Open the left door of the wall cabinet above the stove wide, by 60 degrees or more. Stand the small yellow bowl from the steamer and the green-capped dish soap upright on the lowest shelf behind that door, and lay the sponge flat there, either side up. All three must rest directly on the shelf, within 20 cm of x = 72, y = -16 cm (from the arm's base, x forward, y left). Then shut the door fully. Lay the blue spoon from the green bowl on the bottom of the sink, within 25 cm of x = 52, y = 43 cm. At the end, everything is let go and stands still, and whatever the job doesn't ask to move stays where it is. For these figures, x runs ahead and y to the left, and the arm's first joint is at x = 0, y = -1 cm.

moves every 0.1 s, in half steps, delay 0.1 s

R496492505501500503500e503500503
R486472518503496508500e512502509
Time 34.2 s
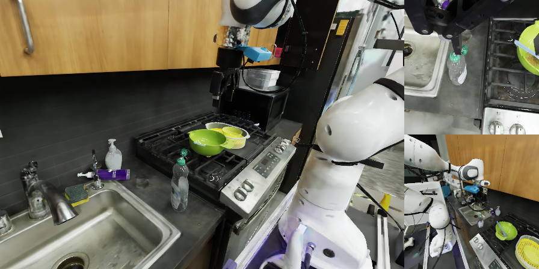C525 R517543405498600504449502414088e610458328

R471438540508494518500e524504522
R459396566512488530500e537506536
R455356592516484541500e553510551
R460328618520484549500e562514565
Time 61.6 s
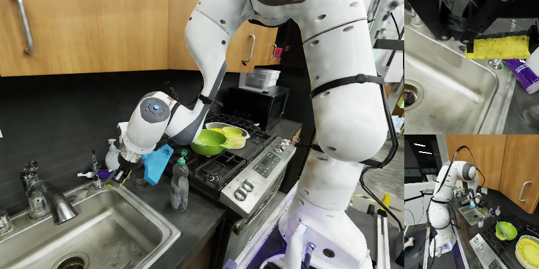C525 R438608393459584536478530407060e536468378

R614420706533516487490e576446481
R668386734537524482490e604432466
R623412645526516489490e578448466
R693380688531528482490e610438451
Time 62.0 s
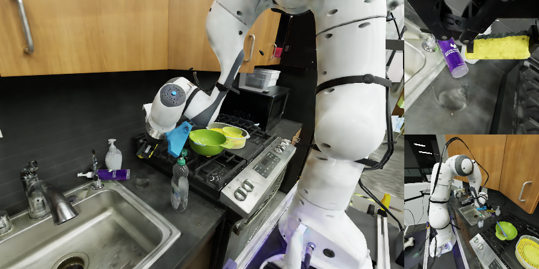C525 R455598430470578555472548417060e546462378

R648408627522522487490e583454458
R730376668525532480490e620446442
R674406609517524485490e593460451
R757382629518536481490e629458428
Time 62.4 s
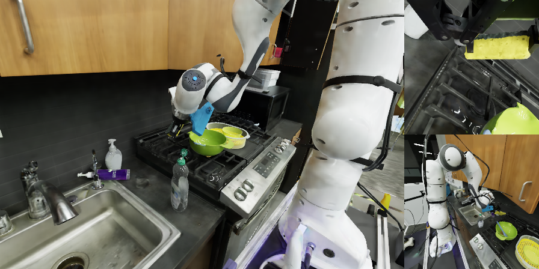C525 R477585452481572567468560426060e557456374

R692412580511528487490e597470439
R764398578510538487490e632472417
R688426540506528491490e602480433
R747422527501536492490e632488410
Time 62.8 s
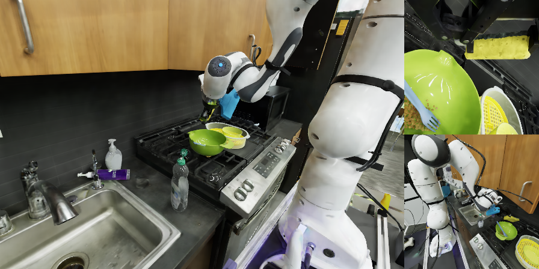C525 R515570474502567574462569439060e574451366

R778432498496540494490e654500387
R717452484494530498490e625504405
R715468456490530503490e636518388
R692486432486528507490e634532383
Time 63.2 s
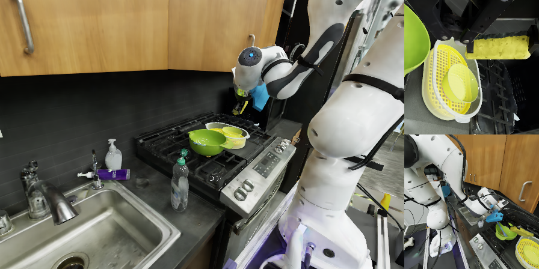C525 R553561478518567572454571446060e591450354

R677504421483526510490e631542382
R639510421483520515490e614546390
R586510435488512515490e588542412
R539502455494506510490e558532439
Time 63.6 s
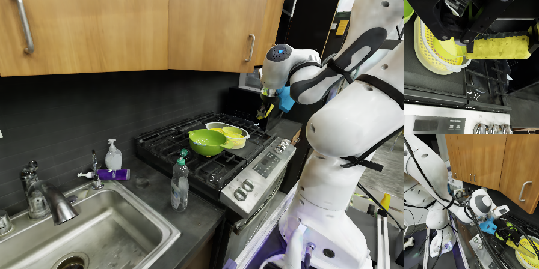C525 R579562469525572564445565448060e605454342

R512498475497502507490
R503498488
R504498495
R507498498
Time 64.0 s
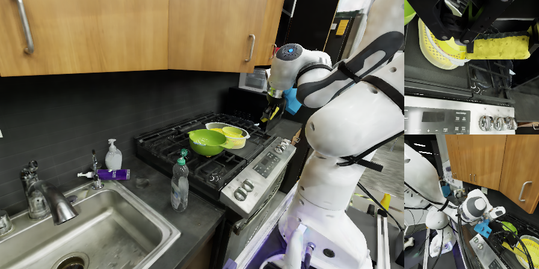C525 R582563465523574563443563447060e610456335

R506498500
R506496500
R504496501
R499496502
